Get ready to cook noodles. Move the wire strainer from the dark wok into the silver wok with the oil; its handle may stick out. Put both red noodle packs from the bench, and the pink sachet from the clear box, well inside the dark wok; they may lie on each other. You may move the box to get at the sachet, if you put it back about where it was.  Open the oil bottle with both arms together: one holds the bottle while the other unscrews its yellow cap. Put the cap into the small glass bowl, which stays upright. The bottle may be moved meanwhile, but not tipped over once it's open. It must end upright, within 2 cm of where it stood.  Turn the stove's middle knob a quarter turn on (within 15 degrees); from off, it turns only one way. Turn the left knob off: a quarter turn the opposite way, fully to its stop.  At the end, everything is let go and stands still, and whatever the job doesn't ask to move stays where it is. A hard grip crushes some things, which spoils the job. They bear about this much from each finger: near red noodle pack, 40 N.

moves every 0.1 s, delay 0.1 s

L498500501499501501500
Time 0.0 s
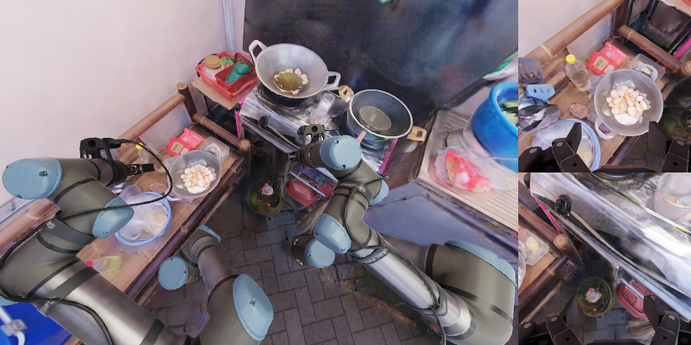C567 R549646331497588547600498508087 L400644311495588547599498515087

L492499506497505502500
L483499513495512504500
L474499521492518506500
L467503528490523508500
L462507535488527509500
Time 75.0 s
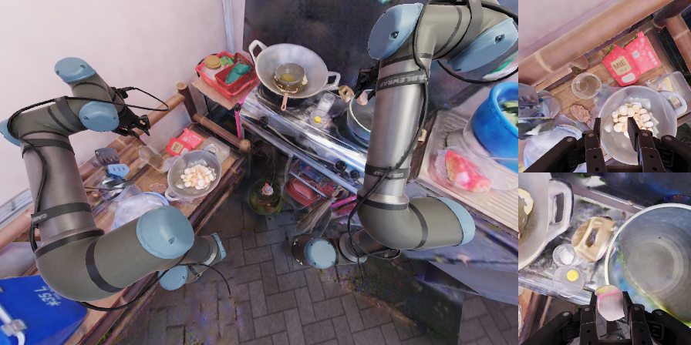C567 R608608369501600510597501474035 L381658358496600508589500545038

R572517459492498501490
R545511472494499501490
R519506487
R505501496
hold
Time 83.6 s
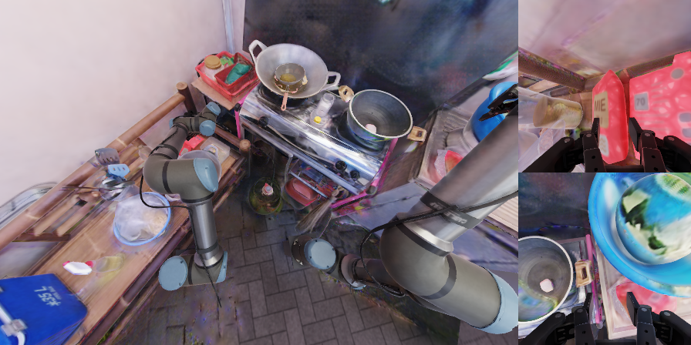C567 R669583324523594525573500432048 L393727397429567479539562568044

L491507497500500500505
L491509496500500500505
L491507497
L491508497
L490508497
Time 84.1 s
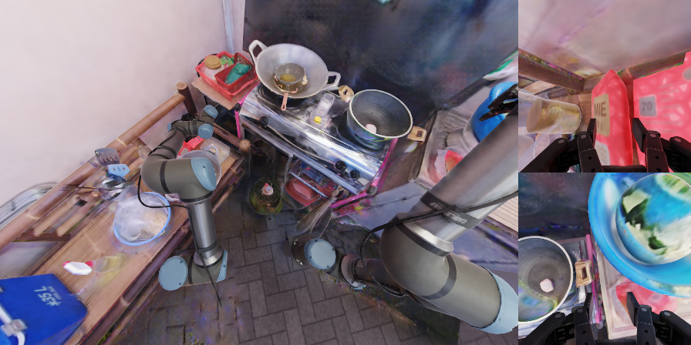C567 R669583324523594525573500432048 L389730395429567480539562569051

L488511496
L488510496
L493507497
L493507497
L493507497
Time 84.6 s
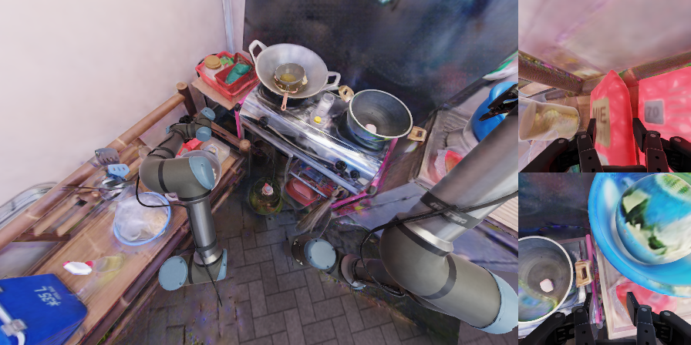C567 R669583324523594525573500432048 L386733394429567480539561569051

L493508497
L495507496
L496506495
L496506493
L496505493
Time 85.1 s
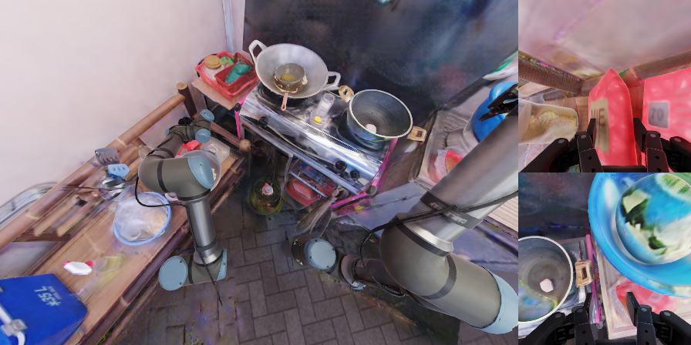C567 R669583324523594525573500432048 L383736393429567480539562569051

L497503495
L497503495
L497504495
L497504494
L498504496
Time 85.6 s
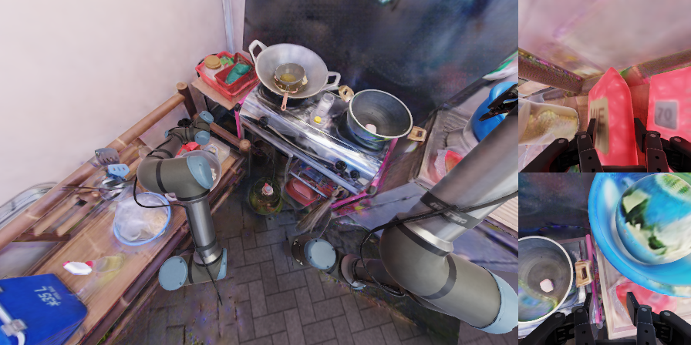C567 R669583324523594525573500432048 L382737391429567480539561569051

L499504497
L499503498499500499460
L499503498499500499460
L499503498499500499460
L500503498499500500460
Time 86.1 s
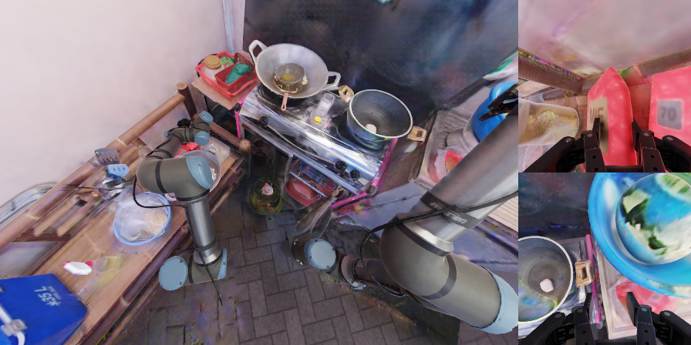C567 R669583324523594525573500432048 L382737391429568480539561569040

L500503498499500500460
L500502498499500500460
hold
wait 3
L497495501
L495490503
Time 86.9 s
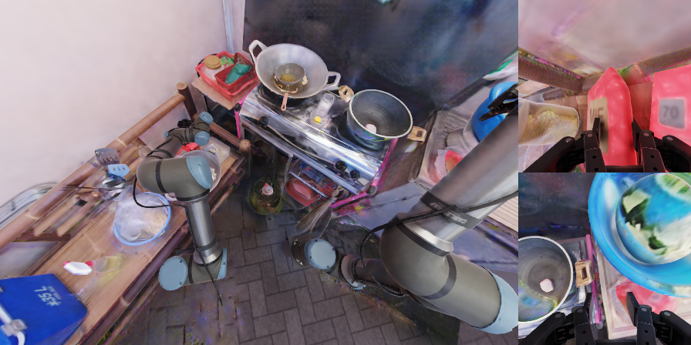C567 R669583324523594525573500432048 L382737390429567479539562568040

L492486505
L495487505
L497492503
L499495502
L499495502
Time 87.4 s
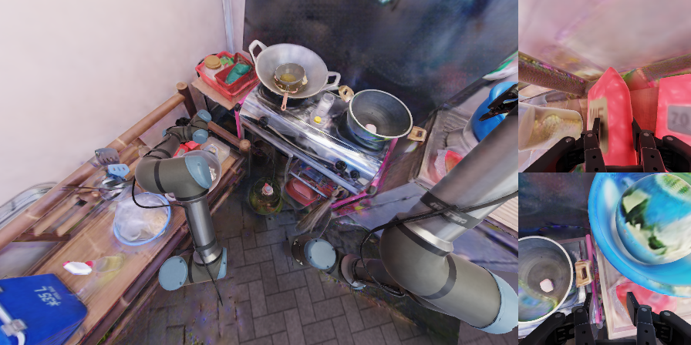C567 R669583324523594525573500432048 L380735391429568479539562568040

L499495502
L499496502
L500497501
L500498501
hold
hold
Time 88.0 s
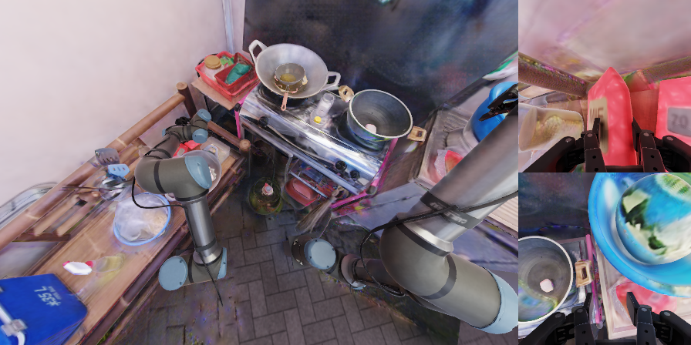C567 R669583324523594525573500432048 L380734392429567479539562568040

L502484503
L505448506
L509414506
L510418503
L507455501
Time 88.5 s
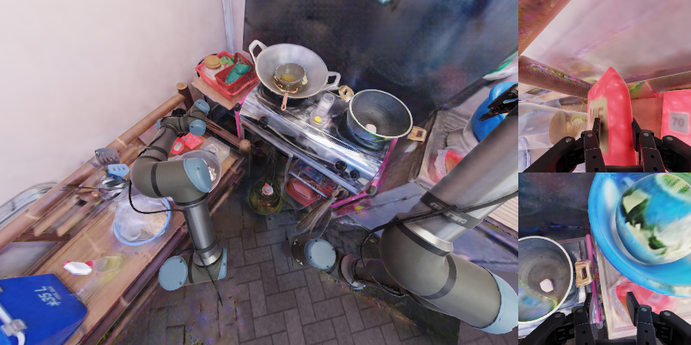C567 R669583324523594525573500432048 L382715393429567479539562568040

L503488500
hold
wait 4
L509496504501502499490
L531480515504507496490
L565455530508516491490
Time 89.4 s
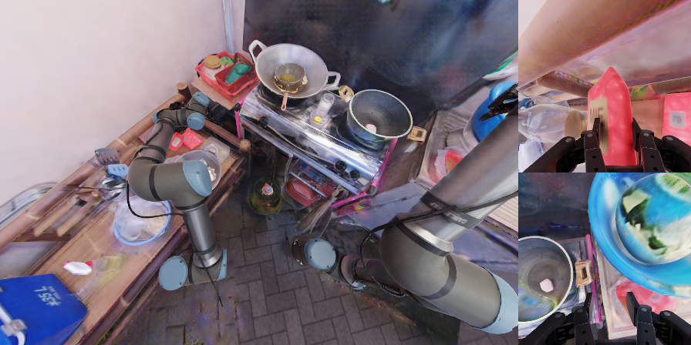C567 R669583324523594525573500432048 L385707394429568481541561568040

L601427542512526487490
L632404543515535485490
L594431527510525490490
L607418518512530490490
L628399508514537490490
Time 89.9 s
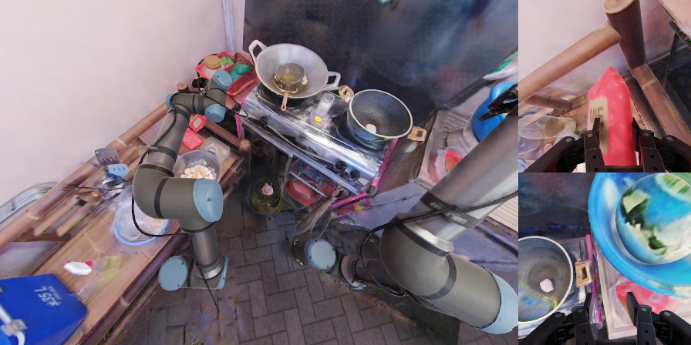C567 R669583324523594525573500432048 L427677409443580518574541554040

L615408505513533491490
L614401490514533493490
L620392474516536494490
L608402475515533495490
L593408464514530496490
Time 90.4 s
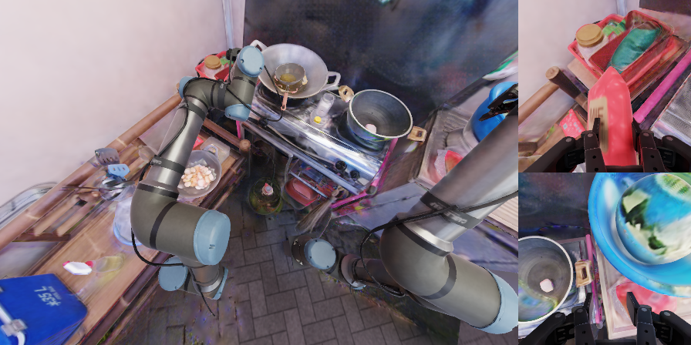C567 R669583324523594525573500432048 L483631406476576560597522511040

L583413457514528497490
L573422461512525497490
L550441466510518498490
L530465478506511499490
L525469481505509500490
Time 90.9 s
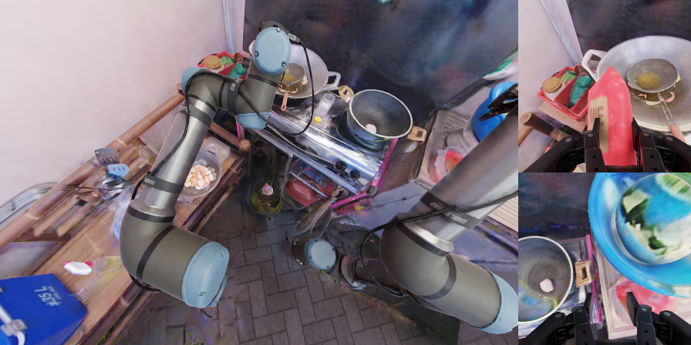C567 R669583324523594525573500432048 L513600391503565576596518480040

L505490495
hold
hold
hold
L516500503502504499490
L558499508505515499490
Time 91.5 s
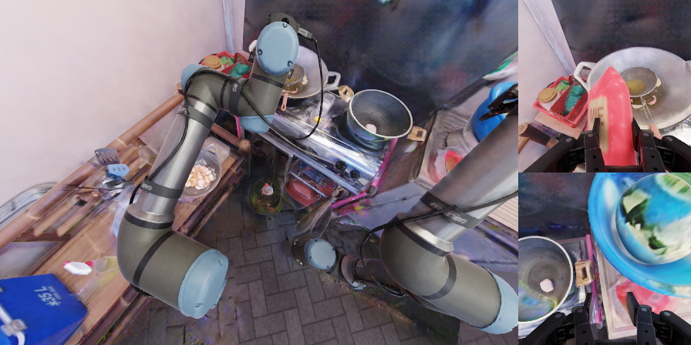C567 R669583324523594525573500432048 L517595388507562578595519476040

L617497509510530498490
L668496500515544498490
L621499496512531498490
L631501479515534499490
L641502460519537498490
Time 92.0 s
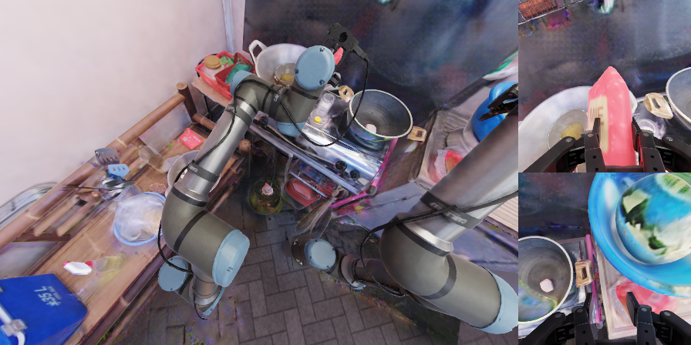C567 R669583324523594525573500432048 L567594389544549575576524440040

L626501462517534499490
L606505453516530498490
L588505451516525498490
L590506446516526497490
L540505473508512499490
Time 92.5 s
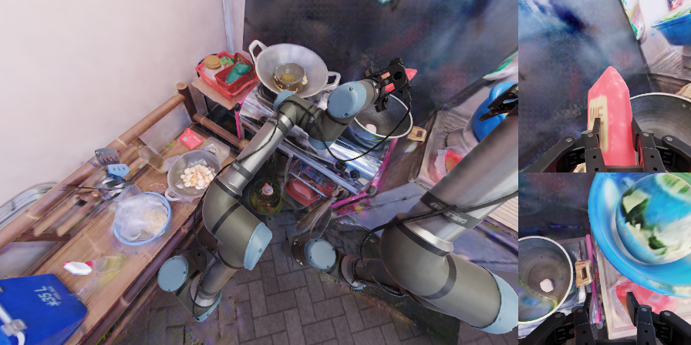C567 R669583324523594525573500432048 L620595369579529554541542419039

L509501493502503500490
hold
hold
hold
hold
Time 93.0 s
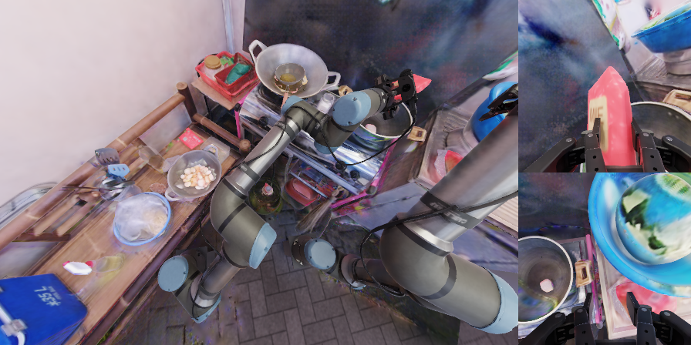C567 R669583324523594525573500432048 L626596365582526551536546418039

L503506501498500501490
L509525506496500506490
L516549511492500512490
L519567512490500516490
L516566509490500516490
L510549505494500512490
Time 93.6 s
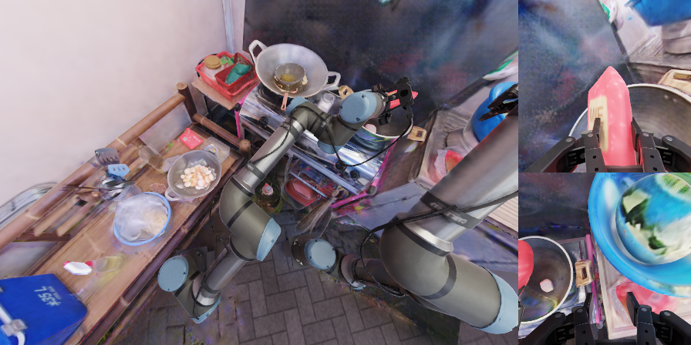C567 R669583324523594525573500432048 L631613368577543547529542414039

L504525502497500506490
L501508501
hold
hold
hold
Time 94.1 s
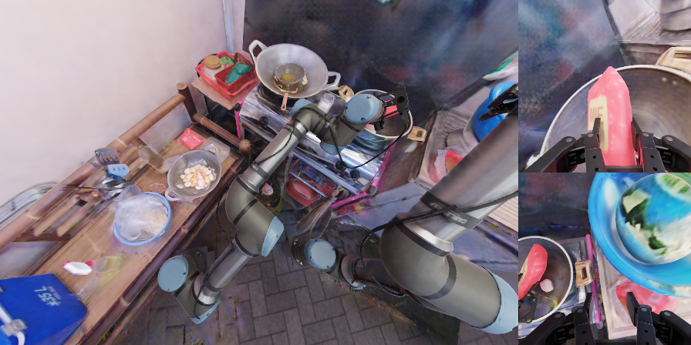C567 R669583324523594525573500432048 L633622369574550545526540412039

hold
hold
L500501500500500500531
L500501500500500500531
L500500500500500500531
L499496500501500500524
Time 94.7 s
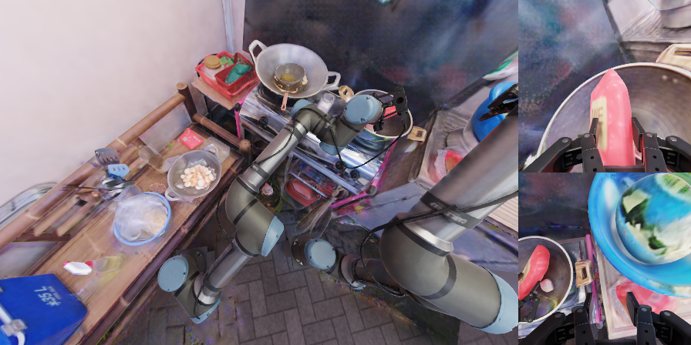C567 R669583324523594525573500432048 L633623369573551545526540412052

L499497500500500500511
hold
hold
hold
hold
